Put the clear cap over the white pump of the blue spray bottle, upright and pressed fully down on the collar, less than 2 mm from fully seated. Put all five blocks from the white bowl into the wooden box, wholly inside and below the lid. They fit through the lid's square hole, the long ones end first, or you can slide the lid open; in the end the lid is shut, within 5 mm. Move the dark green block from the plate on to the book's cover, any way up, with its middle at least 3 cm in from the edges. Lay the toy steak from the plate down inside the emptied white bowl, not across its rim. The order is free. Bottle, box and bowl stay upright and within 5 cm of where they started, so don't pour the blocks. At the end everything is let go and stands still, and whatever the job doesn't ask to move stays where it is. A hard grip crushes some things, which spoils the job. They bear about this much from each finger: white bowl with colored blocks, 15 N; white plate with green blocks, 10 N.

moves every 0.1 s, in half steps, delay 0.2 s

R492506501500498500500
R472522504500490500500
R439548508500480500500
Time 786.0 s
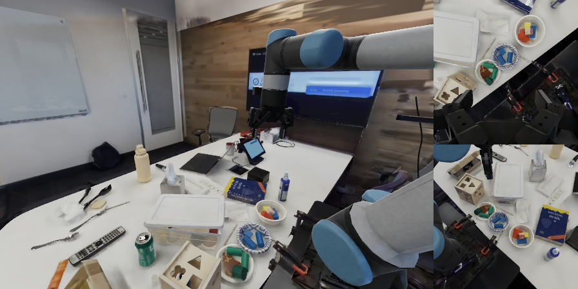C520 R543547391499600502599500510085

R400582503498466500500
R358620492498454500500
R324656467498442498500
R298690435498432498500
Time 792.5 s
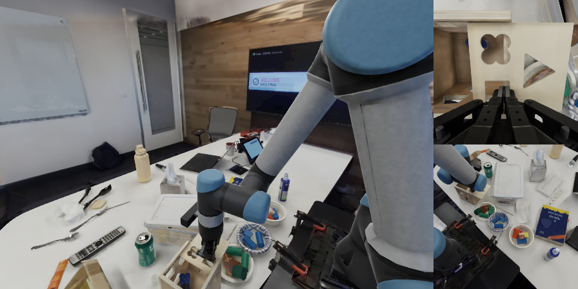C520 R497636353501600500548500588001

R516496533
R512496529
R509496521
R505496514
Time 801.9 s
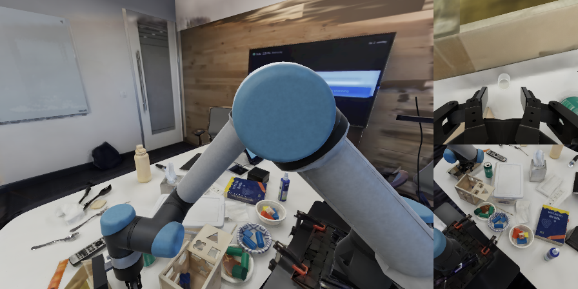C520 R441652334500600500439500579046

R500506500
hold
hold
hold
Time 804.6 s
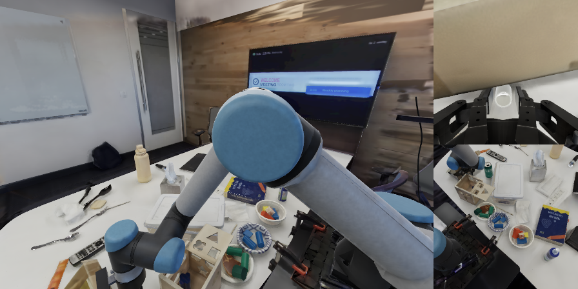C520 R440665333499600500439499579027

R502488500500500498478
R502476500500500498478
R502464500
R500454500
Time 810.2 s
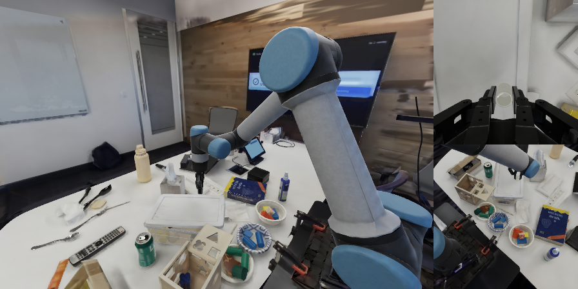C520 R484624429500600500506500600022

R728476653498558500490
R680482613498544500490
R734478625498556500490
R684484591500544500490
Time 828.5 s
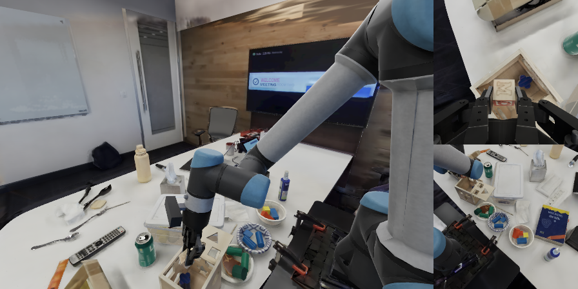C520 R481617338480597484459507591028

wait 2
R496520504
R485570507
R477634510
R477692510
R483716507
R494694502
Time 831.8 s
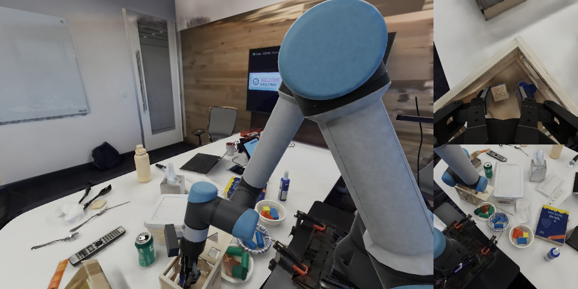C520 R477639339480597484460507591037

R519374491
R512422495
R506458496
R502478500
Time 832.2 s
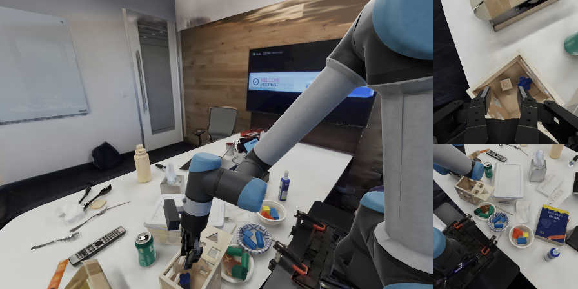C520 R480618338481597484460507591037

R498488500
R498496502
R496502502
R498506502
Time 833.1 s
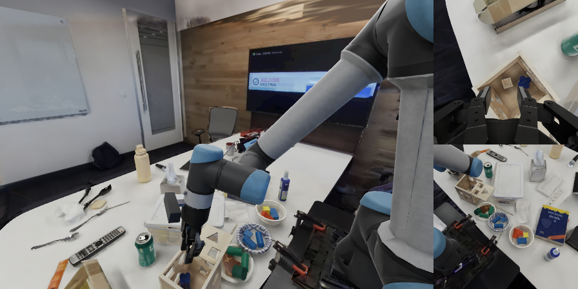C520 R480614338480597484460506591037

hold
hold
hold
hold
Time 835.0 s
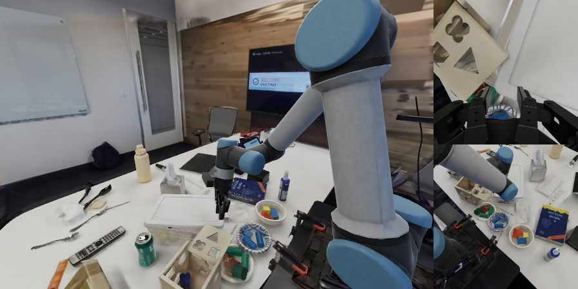C520 R506630395492598481472517595037

R662544620484512497500
R682546613482512499500
R691544600480512501500
R700544589480512503500
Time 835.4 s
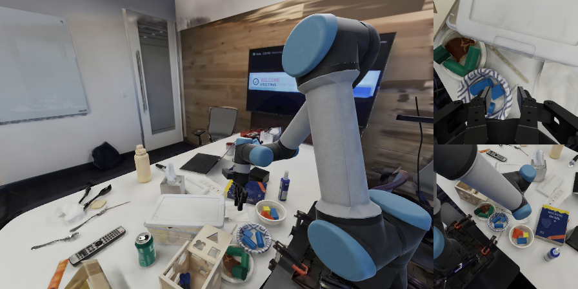C520 R525635412494597475478523595037

R693542574480512505500
R668536556481512507500
R628526537486508505500
R585516522492506503500
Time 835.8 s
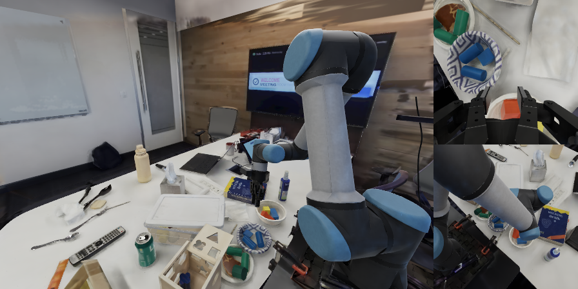C520 R550641425491594467483532593037

R549510512496504502500
R528504506
R514502503
R508502501
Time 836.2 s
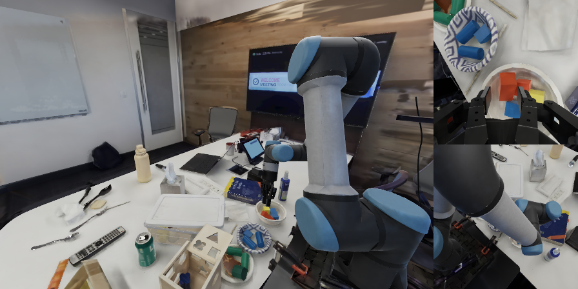C520 R562643428489592463485535592037

R504502500
hold
hold
hold
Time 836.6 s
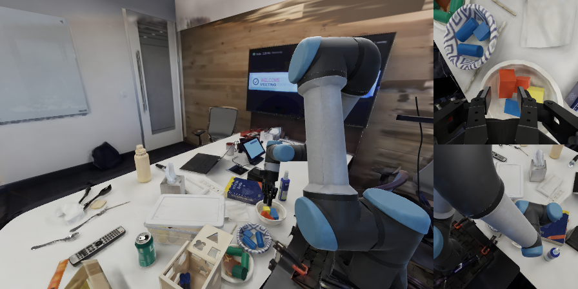C520 R563644429488592463485535592037

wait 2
R498512498498500500506
R496522498498500500506
R496524498498500500506
R496530496500500500506
R495534492
R493540487
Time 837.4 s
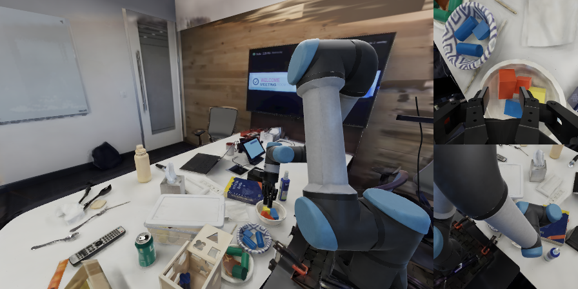C520 R563646428489592462486536592042

R491542483
R491544481
R491542481
R493534483
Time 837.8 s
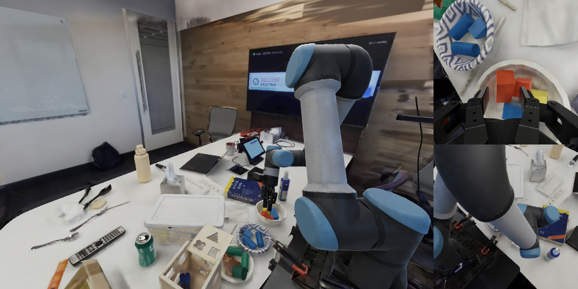C520 R563650427489592462486536592043

R493528487
R495518492
R494510494
R494506496
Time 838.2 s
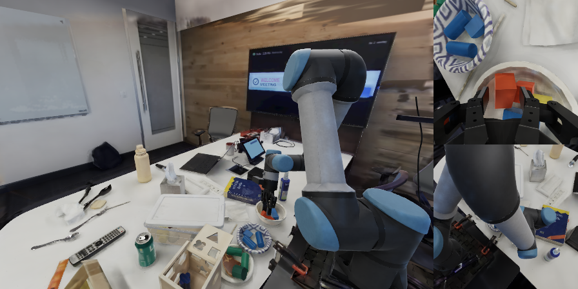C520 R562655425489592462486536592043

R496502496
R496502498498500500460
R496500498498500500460
R496500498498500500460
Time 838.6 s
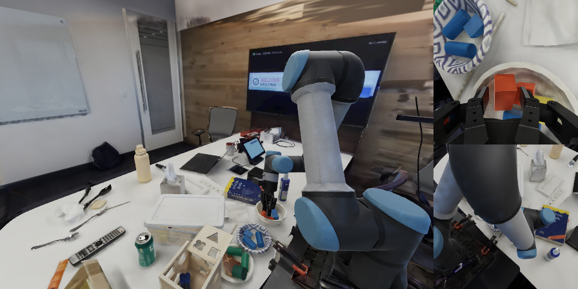C520 R562656425489592462486536592043

hold
R498488502500500500471
R500476502500500500472
R500464502502500500472
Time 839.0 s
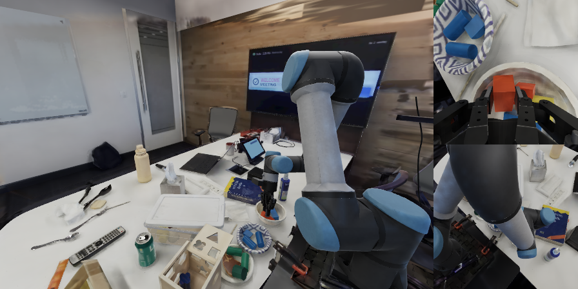C520 R562656424489592462486537592028

R500454504
R500450504
R502448502
R502446502
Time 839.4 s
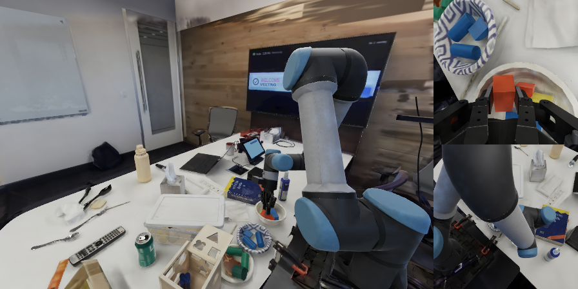C520 R562653424489592461486537592028

R502456502
R502456500
R502456500
R502452502
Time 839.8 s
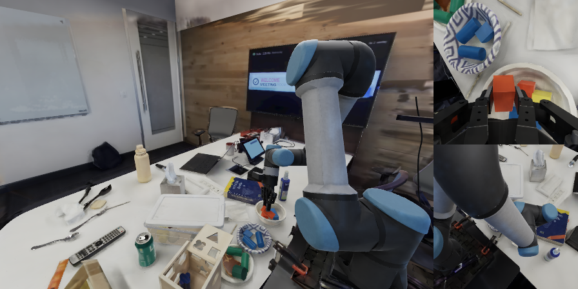C520 R562647424489592462486537592028

R502450502
R502454502
R502452504
R502450504
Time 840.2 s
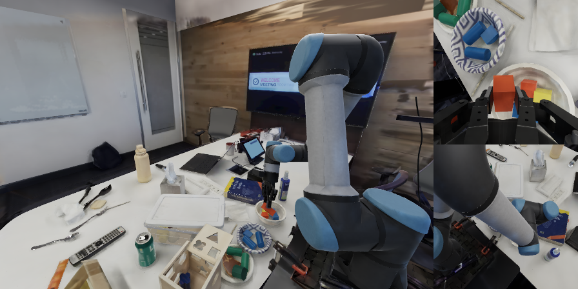C520 R562642424489592462486537592028

R502448504
R502446504
R502452504
R502464506
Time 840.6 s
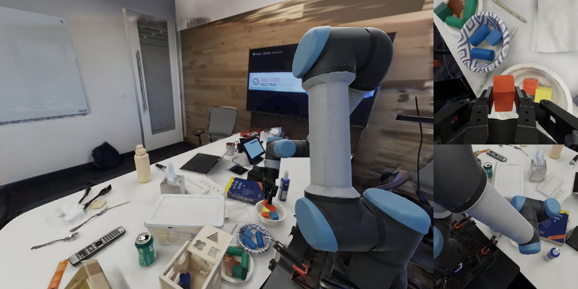C520 R562637424489592461486537592028

R502474506
R502484506
R502490506
R502492504
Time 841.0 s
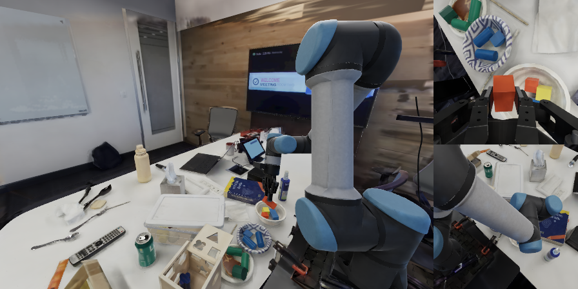C520 R562632424489592461486537592028

R502494504
R502494504
R502496504
hold
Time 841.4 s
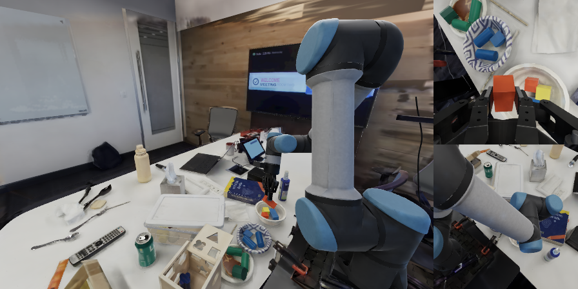C520 R562632424489592462486537592028

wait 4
R496500498500498500490
R478500492500494498490
R455496485500488496490
R422492474503480492490
R391488460505472488490
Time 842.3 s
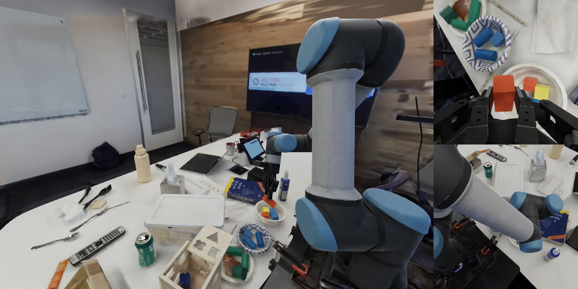C520 R561631424489592462485536592028

R360484442507464486490
R335480422511458485490
R315476400513452483490
R298472375517448483490
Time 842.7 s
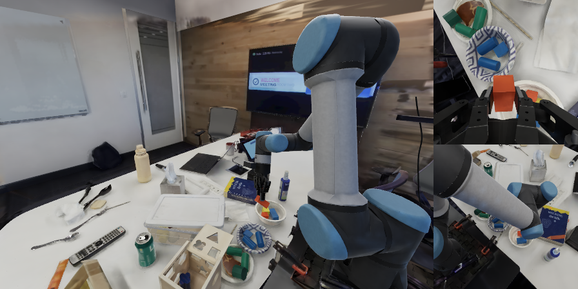C520 R550630421497593463477535591028

R290470350519444483490
R339476376517456489490
R340474356517456491490
R344470334519454491490
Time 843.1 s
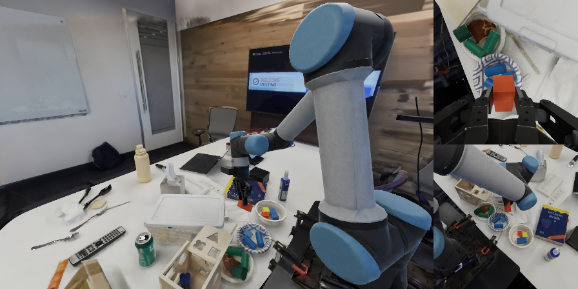C520 R527627408510595470461532586028

R338466304523450494490
R373472338518460495490
R379470321520458497490
R390470308520458499490
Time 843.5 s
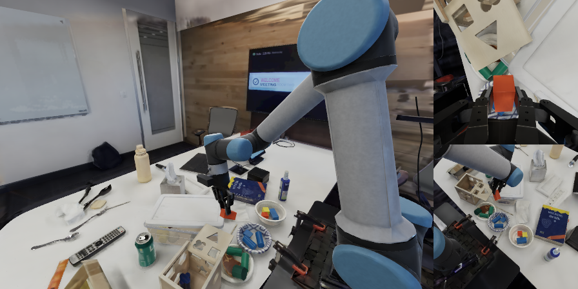C520 R507623389519596480446527580028

R395468290520456501490
R404466278520456501490
R419466286518458503490
R438470305516464503490
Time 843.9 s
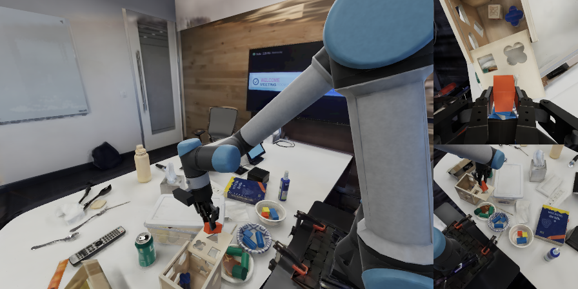C520 R495620370522597490435522572028

R456474336514470505490
R473482378510478505490
R484488419506486502490
R491492451504492502490
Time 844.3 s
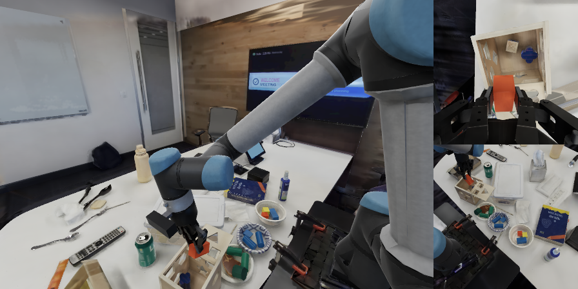C520 R485616344521598502422516561028

R494496473
R497498486
R499498492
R498498494
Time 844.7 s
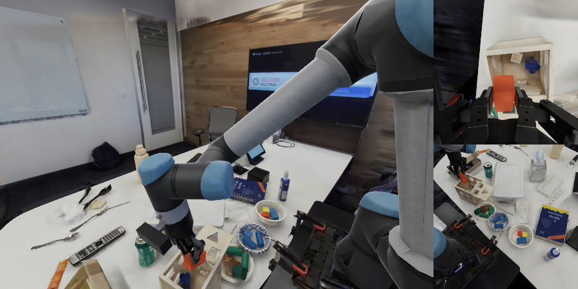C520 R484615337520598505420514558028

R498498496
hold
hold
hold
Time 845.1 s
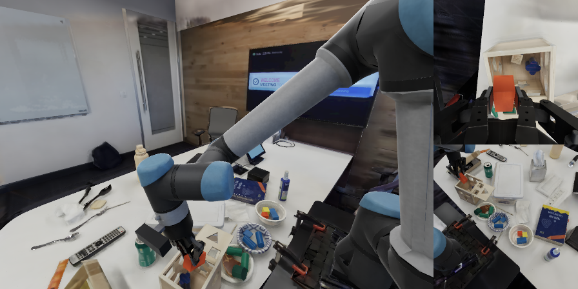C520 R484615336520598505419514557028

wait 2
R498520502
R490566503
R484626505
R486680505
R492706503
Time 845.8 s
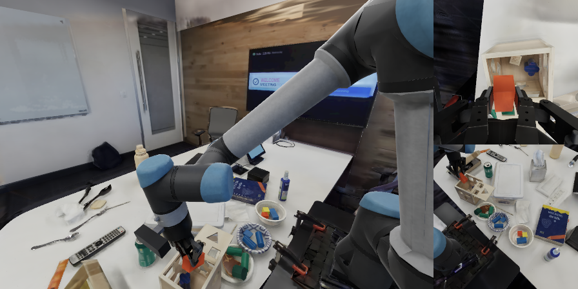C520 R482617336519598505419513557028

R500684500
R506636500
R510588499
R510550499
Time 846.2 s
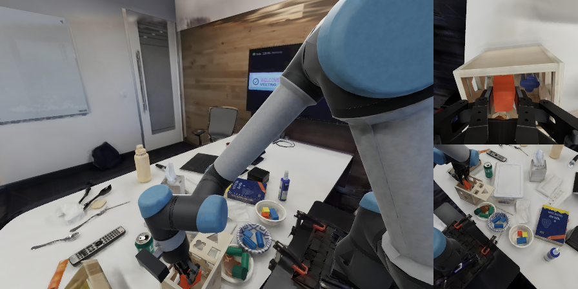C520 R480638336519598505419512557028

R510528499
R510518499
R510512499
R510510499
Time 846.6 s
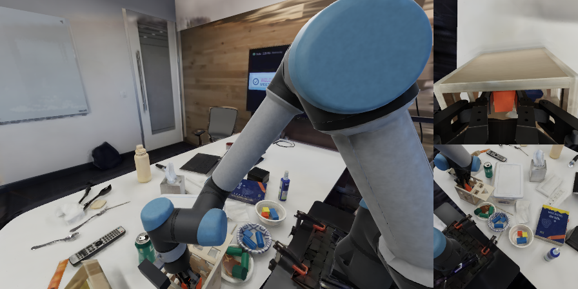C520 R480645336519598505419512557028

R506506498
R504502500
hold
hold
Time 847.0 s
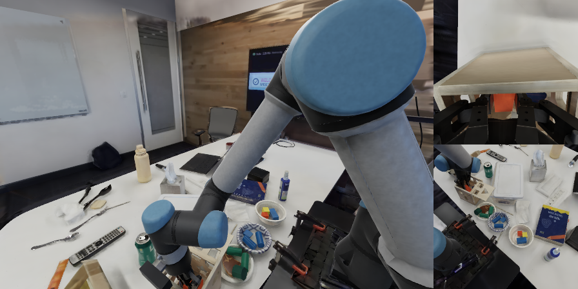C520 R481647336520598505419513557028

R500498502500500500514
R498498502500500500509
R498498500500500500509
R498498500500500500509
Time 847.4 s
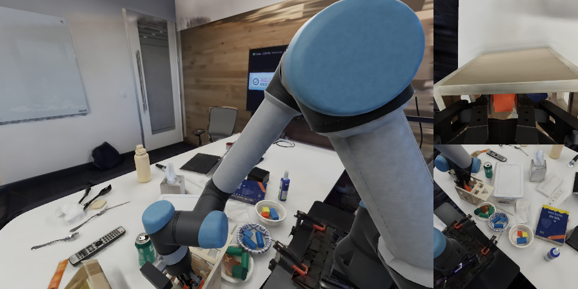C520 R481647336520598505419514557028

R498498500500500500505
hold
R496498500
R496498500
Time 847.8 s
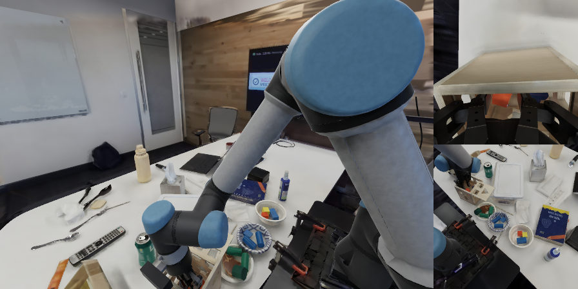C520 R482647336521598505419514557037

hold
hold
hold
hold
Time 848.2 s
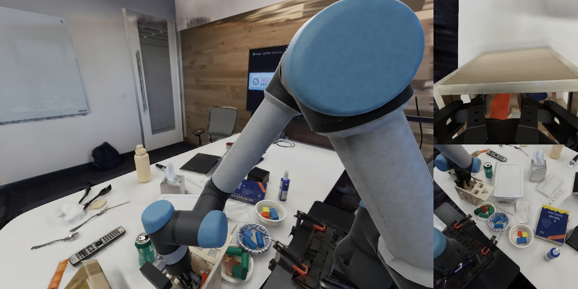C520 R481647336520598505419514557037

hold
R498478500
R496426502
R496360502
R504300500
R514274497
R520298495
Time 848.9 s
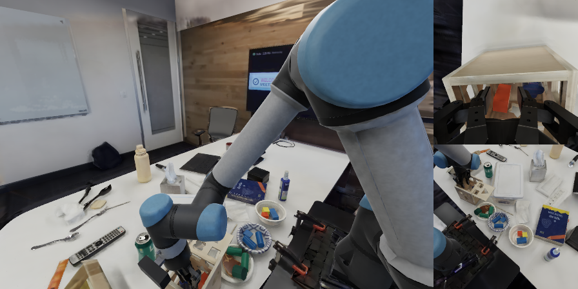C520 R481639336521598505419514557037

R518354495
R514410497
R508452499
R504476498
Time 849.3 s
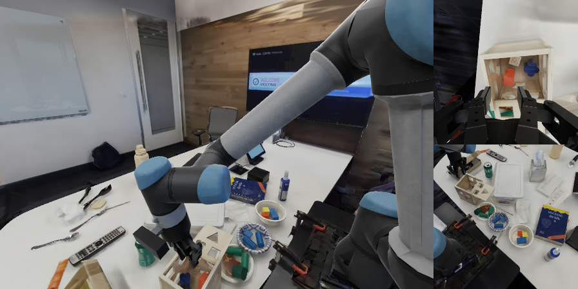C520 R482615336520598505419514557037

R502490500
hold
R498506500
R498508500
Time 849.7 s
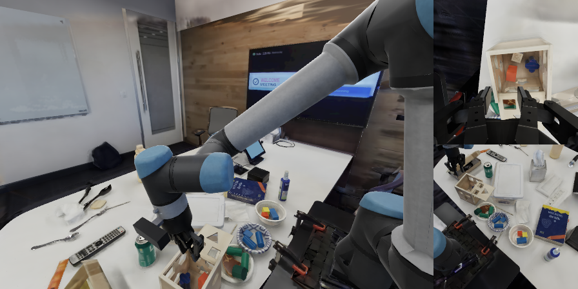C520 R483610336520598505419514557037

R498508500
R498508500
R498508500
R500506500
